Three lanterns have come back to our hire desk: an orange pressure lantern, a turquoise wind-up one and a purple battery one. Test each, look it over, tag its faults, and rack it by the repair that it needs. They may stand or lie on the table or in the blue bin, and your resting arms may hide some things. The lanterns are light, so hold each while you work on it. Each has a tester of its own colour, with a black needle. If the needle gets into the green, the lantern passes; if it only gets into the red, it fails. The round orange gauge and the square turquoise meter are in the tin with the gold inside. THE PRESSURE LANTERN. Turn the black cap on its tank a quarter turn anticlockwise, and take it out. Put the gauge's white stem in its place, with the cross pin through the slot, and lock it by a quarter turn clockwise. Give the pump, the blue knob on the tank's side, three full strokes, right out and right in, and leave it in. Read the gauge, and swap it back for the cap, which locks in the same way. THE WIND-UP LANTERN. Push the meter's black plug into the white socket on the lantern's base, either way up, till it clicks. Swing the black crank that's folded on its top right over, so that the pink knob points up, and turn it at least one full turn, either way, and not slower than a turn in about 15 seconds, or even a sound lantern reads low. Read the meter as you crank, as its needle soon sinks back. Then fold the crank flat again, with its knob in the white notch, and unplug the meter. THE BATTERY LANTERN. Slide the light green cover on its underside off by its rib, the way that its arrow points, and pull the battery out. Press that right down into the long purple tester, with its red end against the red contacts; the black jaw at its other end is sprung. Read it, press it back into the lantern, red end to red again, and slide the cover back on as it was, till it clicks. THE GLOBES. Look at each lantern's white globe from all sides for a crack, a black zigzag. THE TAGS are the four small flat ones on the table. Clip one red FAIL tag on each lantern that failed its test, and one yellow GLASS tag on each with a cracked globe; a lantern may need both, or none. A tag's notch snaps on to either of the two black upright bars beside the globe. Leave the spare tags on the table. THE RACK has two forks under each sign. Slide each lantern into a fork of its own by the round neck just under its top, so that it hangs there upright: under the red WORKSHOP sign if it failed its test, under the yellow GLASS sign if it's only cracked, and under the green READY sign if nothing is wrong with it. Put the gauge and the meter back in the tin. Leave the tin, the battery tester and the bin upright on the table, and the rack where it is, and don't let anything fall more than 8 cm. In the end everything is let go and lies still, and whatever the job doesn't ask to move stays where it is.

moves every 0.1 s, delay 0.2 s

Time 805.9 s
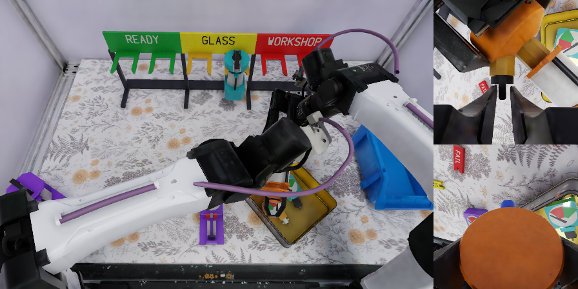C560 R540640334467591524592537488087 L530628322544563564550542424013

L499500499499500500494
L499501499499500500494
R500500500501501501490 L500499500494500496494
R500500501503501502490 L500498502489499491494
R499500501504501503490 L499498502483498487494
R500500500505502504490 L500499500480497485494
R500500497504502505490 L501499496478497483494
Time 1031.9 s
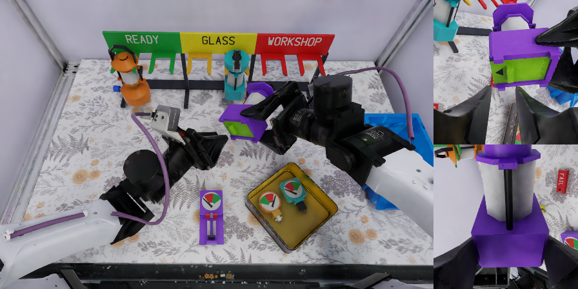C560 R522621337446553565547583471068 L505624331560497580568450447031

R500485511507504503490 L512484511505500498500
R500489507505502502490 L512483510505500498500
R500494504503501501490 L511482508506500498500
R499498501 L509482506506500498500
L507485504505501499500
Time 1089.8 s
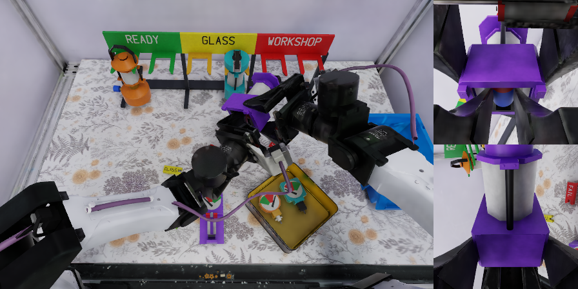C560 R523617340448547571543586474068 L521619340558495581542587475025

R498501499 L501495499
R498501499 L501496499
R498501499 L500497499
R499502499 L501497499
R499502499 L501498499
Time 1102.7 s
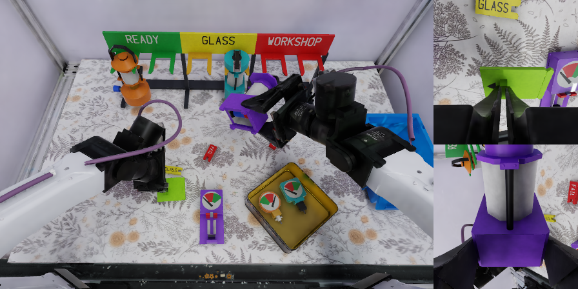C560 R522617340447547571543587475068 L470659314521592534598478499007

L528462544532503479494
L528458545533504479494
L529455546534504479494
L529452545535505480494
L528449546536505480494
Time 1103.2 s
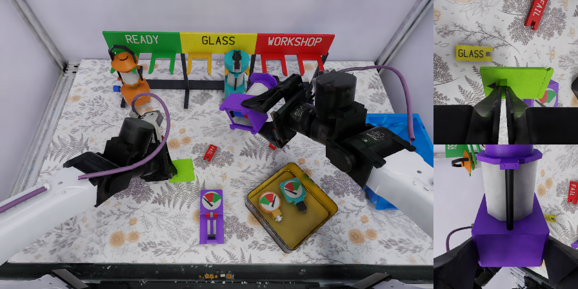C560 R522617340447547571543587475068 L476656325536575556592462491007

L528449545537505480494
L527451544536505481494
L526453542536505482494
L525451540536505482494
L525447539537505482494
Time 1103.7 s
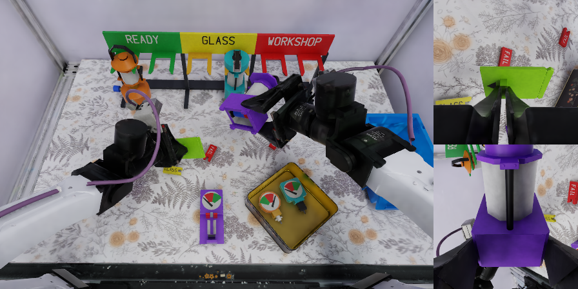C560 R522617340447547571543587475068 L483650338547547574584452477007

L523445535536505483494
L520447527532505485494
L526441515530504487494
L533435507529504487494
L529441503525504490494
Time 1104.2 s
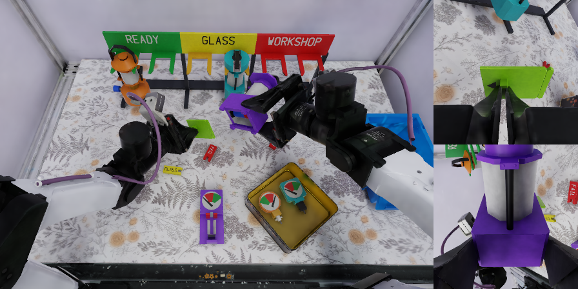C560 R522617340447547571543587475068 L489646349553520582577448462007

L523451502520503492494
L513458504516502494494
L509462506513500494494
L509465505512501495494
L509467504511501495494
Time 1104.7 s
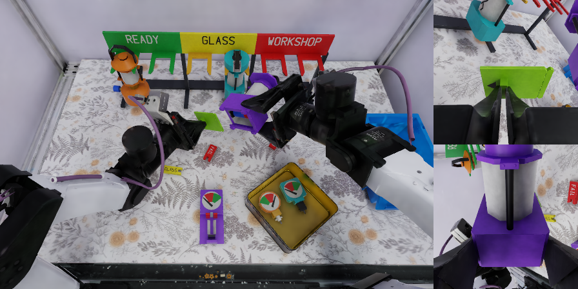C560 R522617340447547571543587475068 L494639350556506582573450454007

L509469503510502495494
L507477501508502496494
L504487500505501498494
L502495499
hold
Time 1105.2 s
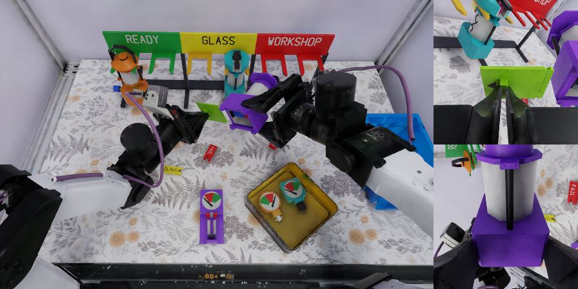C560 R522617340447547571543587475068 L496631351557496582571451449007

L501502500
L500502500
L499502500
L499503500
L499503500
L499503500
L499503500
L499503500
L499502500
L499503500
L499502500
L499502500
hold
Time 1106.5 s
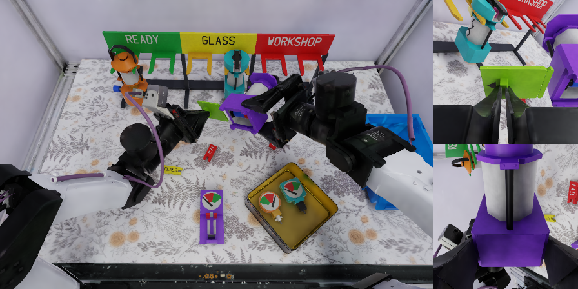C560 R522617340447547571543587475068 L496630351557494582570452448007

hold
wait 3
L502497497499501500494
L504494493498502500494
L504493493
L503490494
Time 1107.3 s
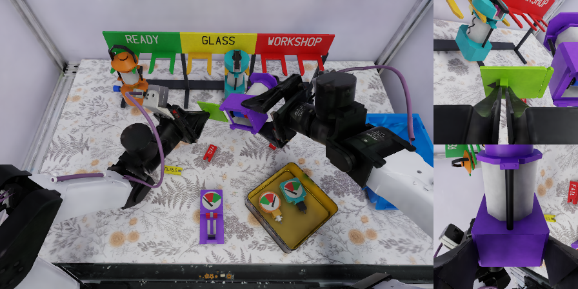C560 R522617340447547571543587475068 L496631351557496582571452448007

L504487495
L504487495502501498494
L504487495502501498494
L504486495502501498494
L503487496502501498494
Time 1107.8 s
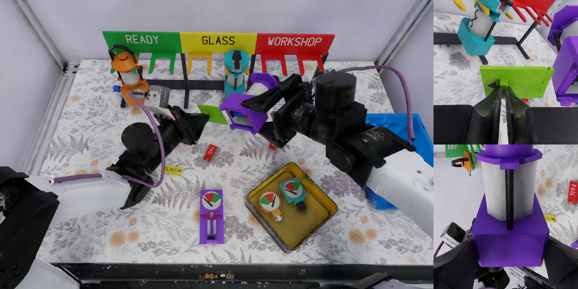C560 R522617340447547571543587475068 L496632351557499582571451450007

L501490498
L501496500
hold
hold
hold
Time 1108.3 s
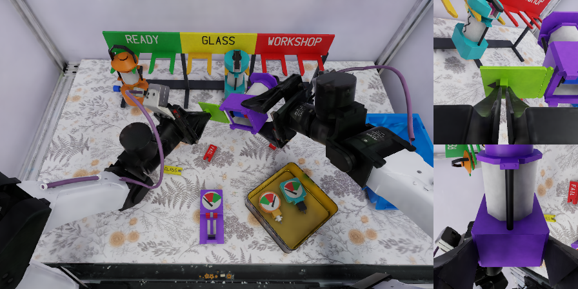C560 R522617340447547571543587475068 L497629349558497581570451448007

L503500499500501500494
L506501497
L506502497500502500494
L505502497
L504502498
L503502499
L502502499
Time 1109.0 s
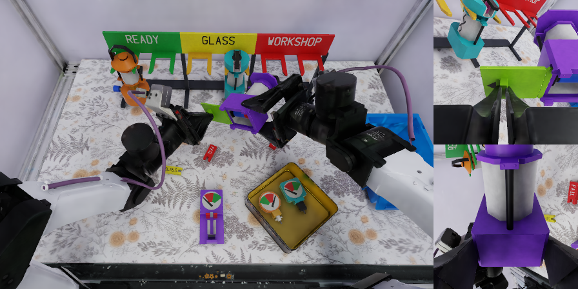C560 R522617340448547571543587475068 L499628348559496581569451447007

L502499499
L503496498500498499494
L503496498
L503497498
L502497498
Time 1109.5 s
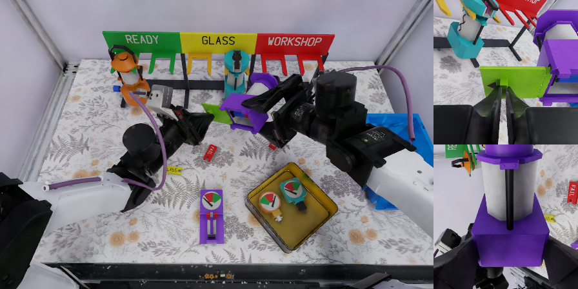C560 R522617340448547571543587474068 L499628348558496581570451448007

L502497498
L501497498
L501497498
L501497499
L501498499
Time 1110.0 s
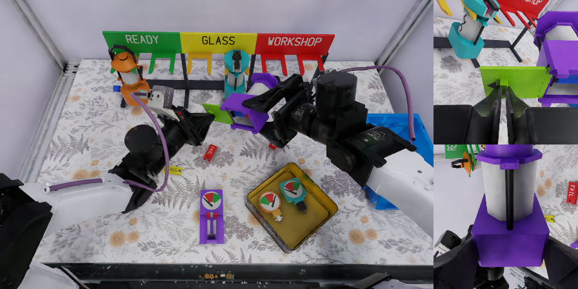C560 R522618340448547571543587474068 L500628348557496582570451449007

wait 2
L504497497
L508494494
L511491492
L512490492
L511492492
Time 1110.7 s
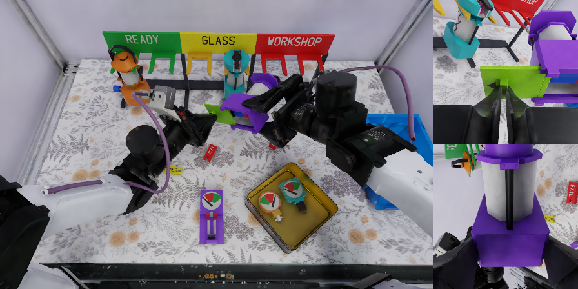C560 R522618340448547571543587474068 L502627346558496581569451447007

L509494493
L509495494
L509494494
L509493494
L509493494
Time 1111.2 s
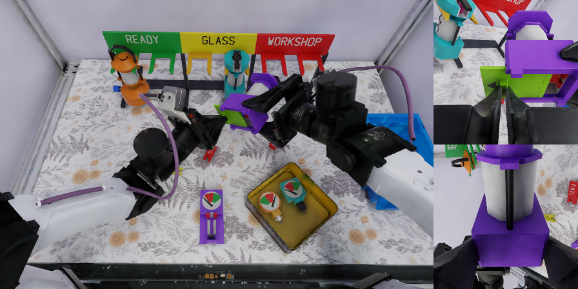C560 R522617340447547571543587474068 L507622342559495580568450446007

R500502500 L510490493500500500494
R499504500499500499490 L512487492502502498494
R499507500 L514482489503505496494
R499509500 L517476485505508494494
R499510500498500498490 L519473483506509494494
